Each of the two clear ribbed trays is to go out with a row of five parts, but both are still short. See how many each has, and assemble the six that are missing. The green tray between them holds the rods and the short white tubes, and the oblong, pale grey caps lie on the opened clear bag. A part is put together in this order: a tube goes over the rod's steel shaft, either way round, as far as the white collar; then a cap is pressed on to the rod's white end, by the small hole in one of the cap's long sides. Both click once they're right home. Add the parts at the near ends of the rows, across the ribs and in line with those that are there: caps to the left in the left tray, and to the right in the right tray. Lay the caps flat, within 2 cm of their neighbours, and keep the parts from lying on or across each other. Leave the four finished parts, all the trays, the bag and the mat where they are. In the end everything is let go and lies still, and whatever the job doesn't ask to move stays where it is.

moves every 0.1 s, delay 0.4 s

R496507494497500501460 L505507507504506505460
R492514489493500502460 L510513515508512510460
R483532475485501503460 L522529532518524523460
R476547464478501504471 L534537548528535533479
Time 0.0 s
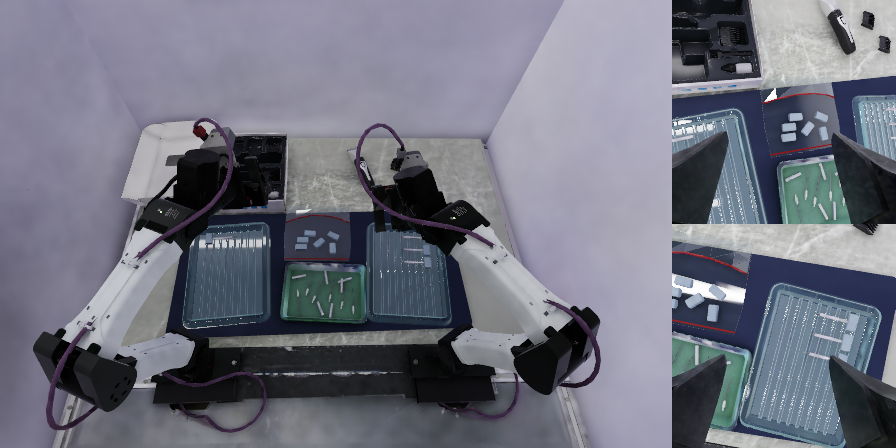C559 R541682370486568572598500519085 L459668378526549583595473486085

R470561453473503503475 L542540559538542540484
R469566448470506501487 L547534564546547542494
R469566446470509499500 L541513556547541534500
R470564447471512497500 L535496548545534526500
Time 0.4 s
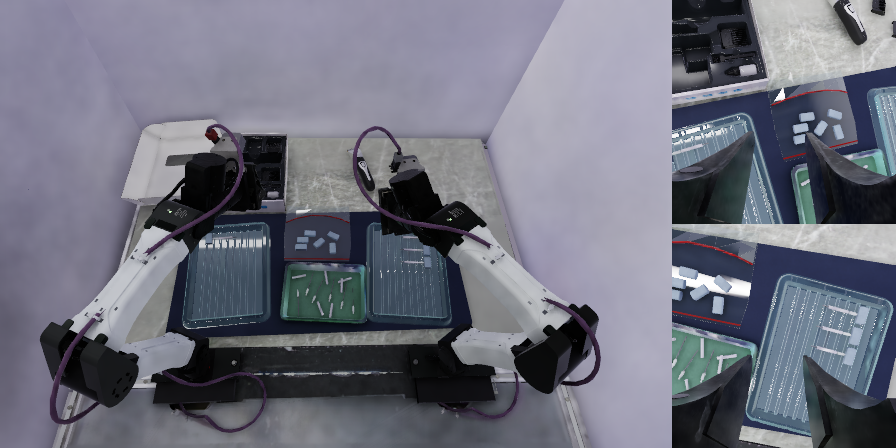C559 R537688365484574566598503520030 L461679383530550581595489472031

R472562449473514495500 L526477531535523515500
R474559450475515492500 L519470520526514507500
R480545460481514493500 L513473510517508502500
R486534469486513493500 L510480505512506500500
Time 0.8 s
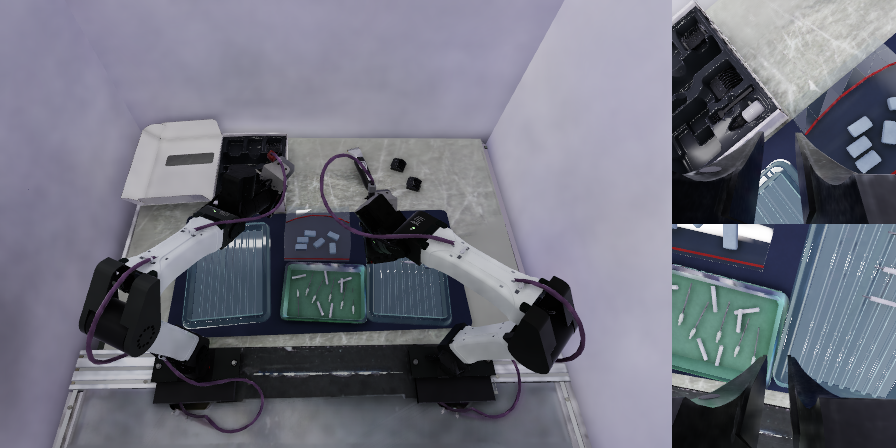C559 R527708349487590542598506517018 L471699398545544578573533440026

R495516482493510496500 L508486503508504500500
R499505491496508498500 L507489502506504500500
R502500496498505499500 L506493500504503500500
R503499497499503498500 L504496500502502499500
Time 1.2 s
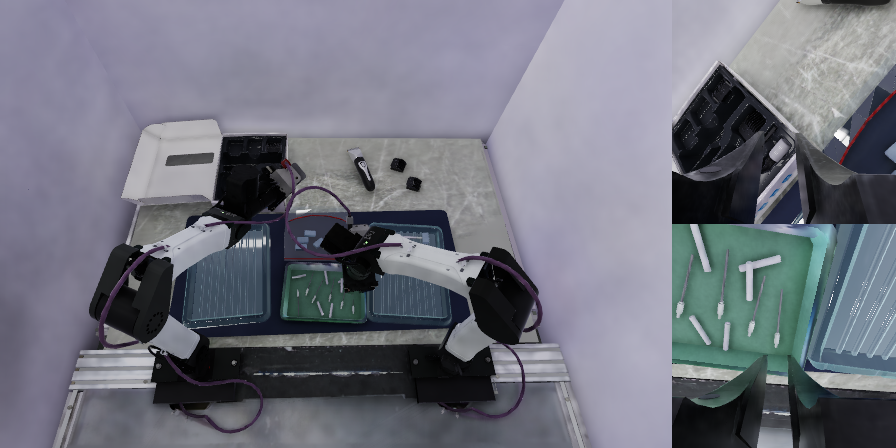C559 R519725336498597522600500507018 L474694402550533580564548440026

R504499497 L502498500
R504499497
R503499498
R502499499 L499502499
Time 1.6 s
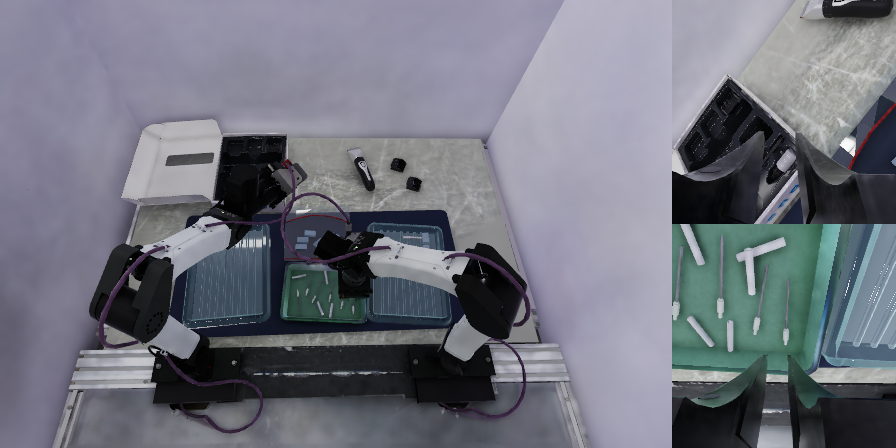C559 R518727335500598520600500501018 L475692403553529580562551441026

L499502499
L499502499
R499498502 L499502499
R499498503
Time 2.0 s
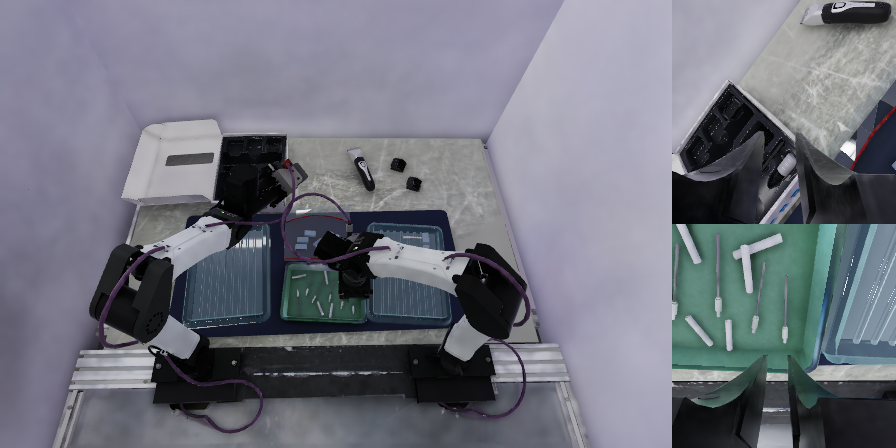C559 R518727334501598519600499500018 L476691403553528580562552441026

R498498503
R498498503
R498499503
R499499502
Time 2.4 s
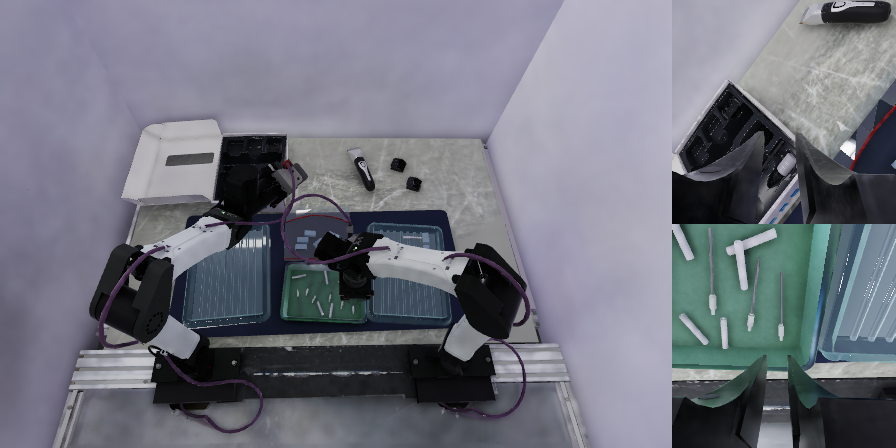C559 R519727333502598519600498500018 L476691403553528580562551441026

hold
hold
hold
hold
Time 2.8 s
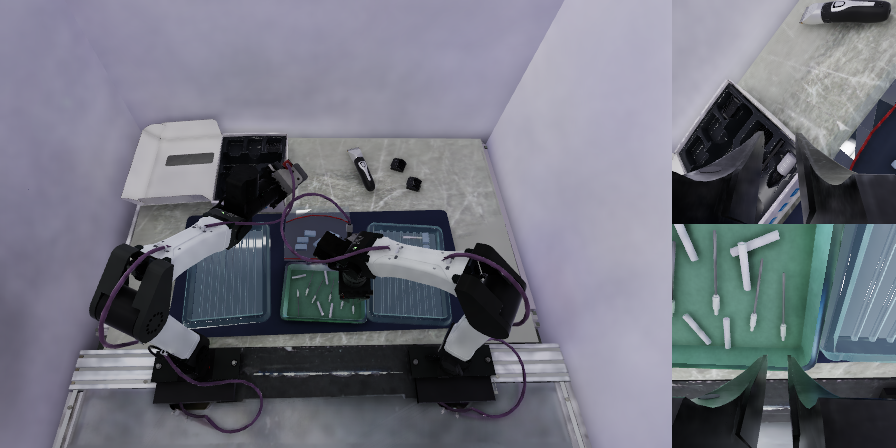C559 R518726334502598519600498500018 L476691403553528580562551441026

R501508496
R502516493
R504523490500501500500
R507530488
R506527492
R503522496
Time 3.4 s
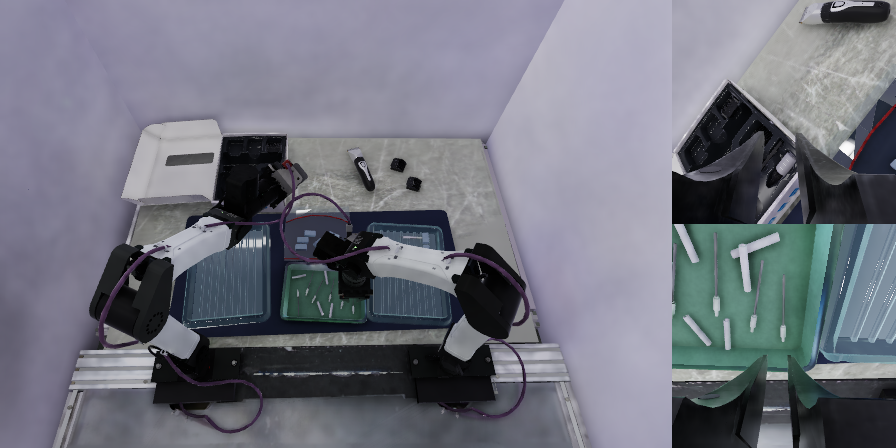C559 R518727334501598520600498500018 L476692403553528580562551440026

R501518499
R502517499
R504517498
R505518497
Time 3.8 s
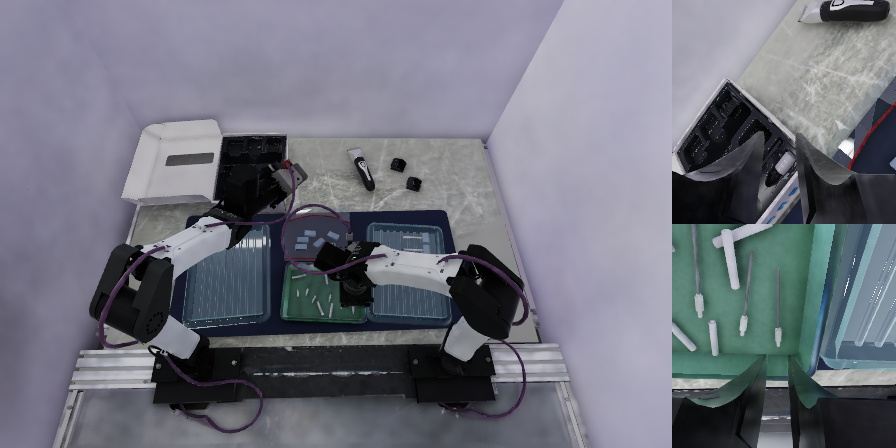C559 R519733331503598519600497500018 L476692403553529580562551440026

R506516497
R506515497
R505512497
R505511498
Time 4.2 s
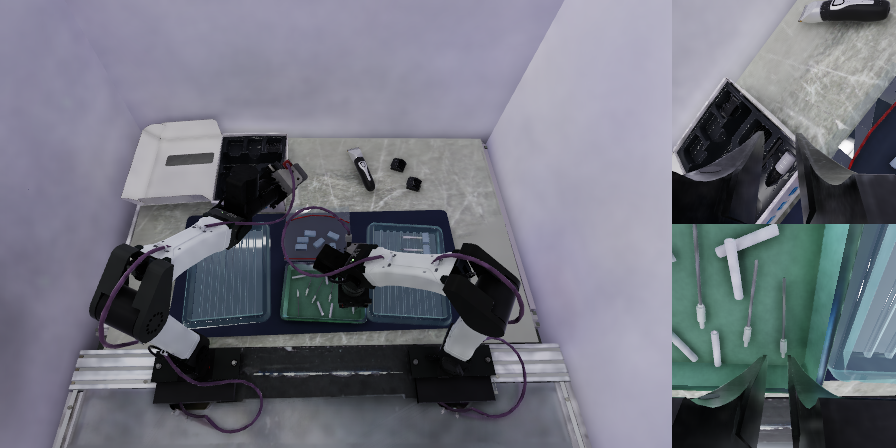C559 R518735331502598520600498500018 L476692403553529580562551440026

R505509497
R506509497
R506508497
R506508497
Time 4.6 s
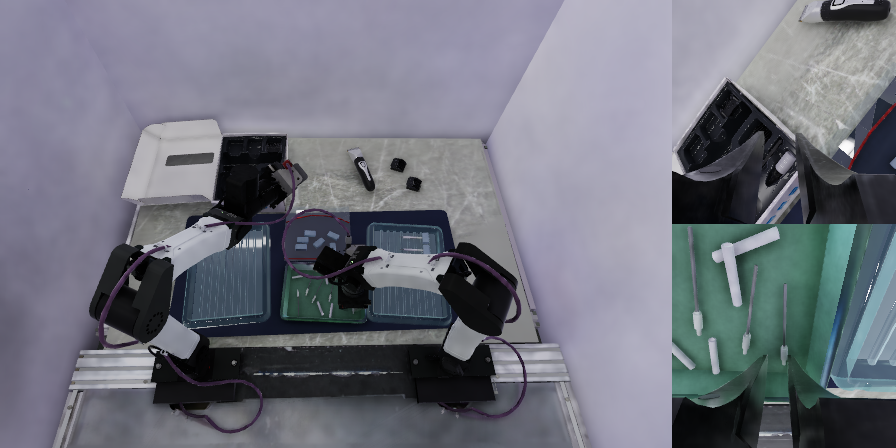C559 R518737332501598520600499500018 L476692403553529580562551440026

R506508496
R506507497
R504505498
R502503499
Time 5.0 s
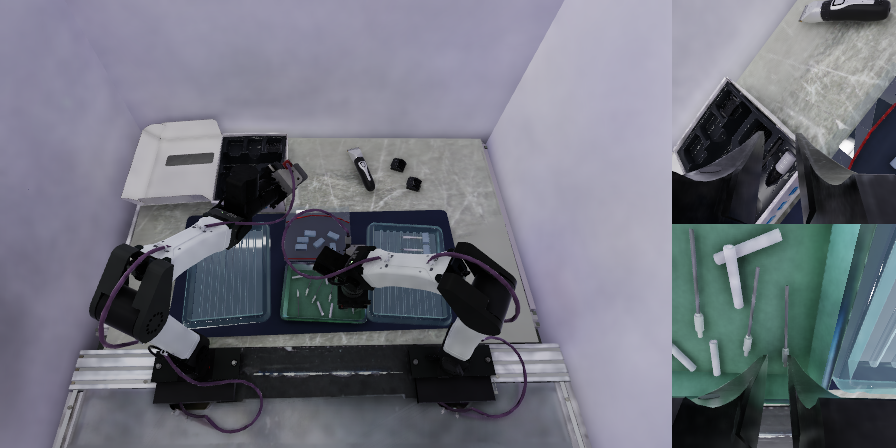C559 R518737332501598520600499500018 L476692403553529580562551440026

R502503499
R502503499499501500483 L500499500500500500494
R502503499499501500483 L500499500500500500494
R503503499499501500490 L500500500500500500495
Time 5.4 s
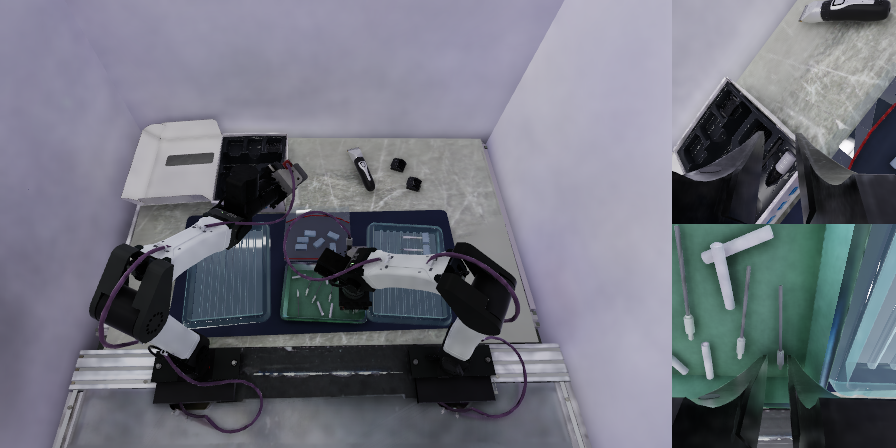C559 R519738331502598520600498499018 L476692403553529580562551440026

R500503498
R500503498
R500503498
R500503498
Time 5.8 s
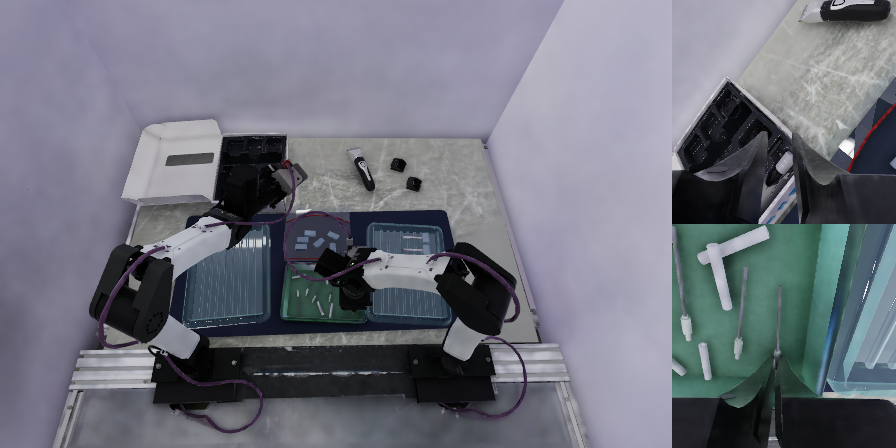C559 R519738331503598520600497499004 L476692403553529580562551440020

R500503498
R500497498
R500492498
R502478501499498501496 L503505491498504506500
R504465504499497502496 L506510482496508511500
R511451518500489504496 L513521460492518524500
R516440532502482507496 L519529443488528534500
R525437546506472509496 L523538427486538543500
R532439551508464508496 L524542421484545546500
R534443551512459505496 L522544417484551546500
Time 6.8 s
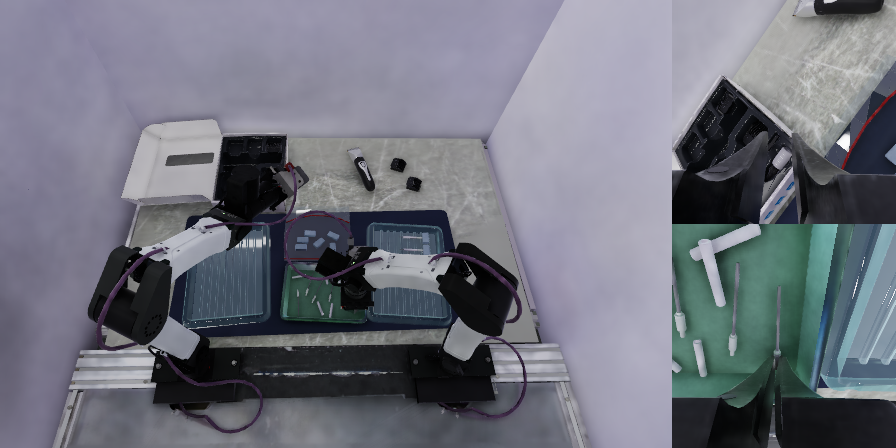C559 R521735332503598520600497500004 L477694399554535576556553436020

R531445550514457504496 L519546414483554546500
R520453540514461503496 L518549412482557545500
R513460530513467502496 L516553411481559544500
R502470517509475502496 L512550413480559542500
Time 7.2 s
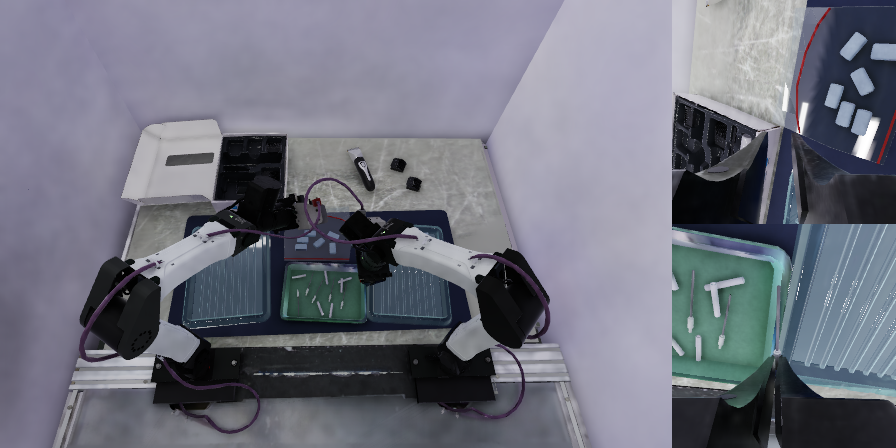C559 R532720348493596526598502518004 L486703377557566548505556417020

R497477509507483503496 L508545417481559539500
R493479506505489505496 L503533434484548532500
R493480505504493505496 L498525448486538525500
R493480505504494506497 L492513470490523516500
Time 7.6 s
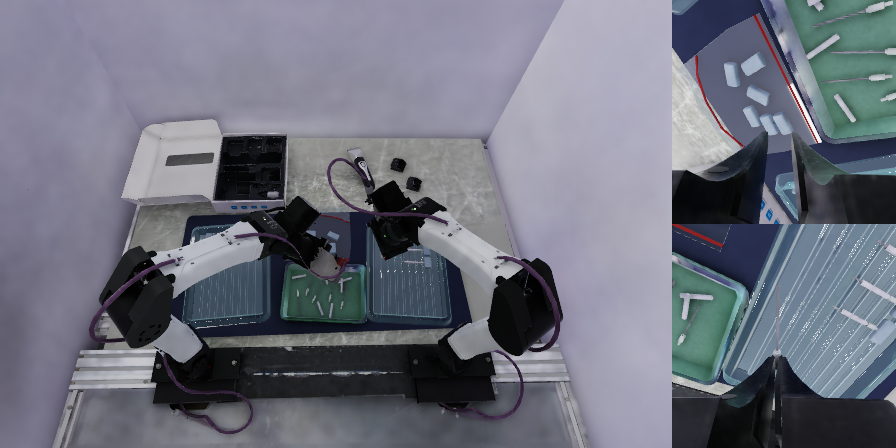C559 R539713359486594531589499545004 L495717352539592508440532426020

R493480505504495506496 L491505485494513510500
R494481505504497505497 L491502493495506507500
R496487503503498504497 L493501495496504505500
R498495500 L494501497496503504500
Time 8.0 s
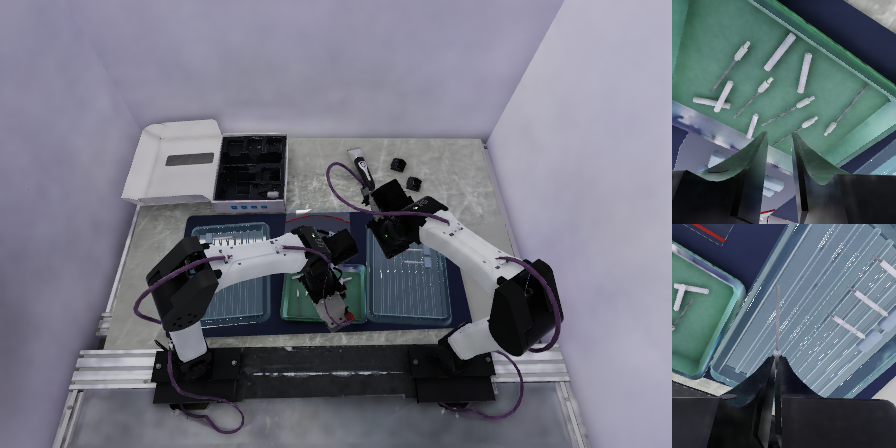C559 R539712359484594531586498551004 L500726335514598485410506457020

R500501498 L495501497497502504500
R500503499 L496502497497502504500
R501503499 L497502497497501503500
R501503500 L498502497
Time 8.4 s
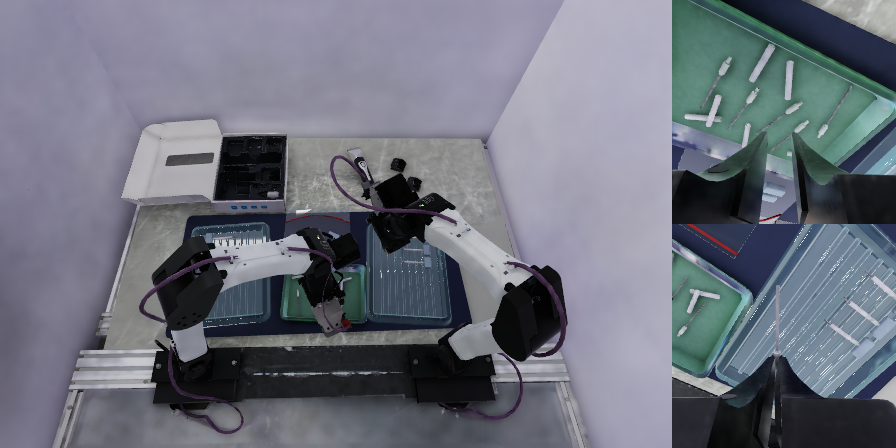C559 R538707361478591535585500553004 L499725334511598484408504460020

R501503500 L499500498
R501503500
R501503500
R501503500
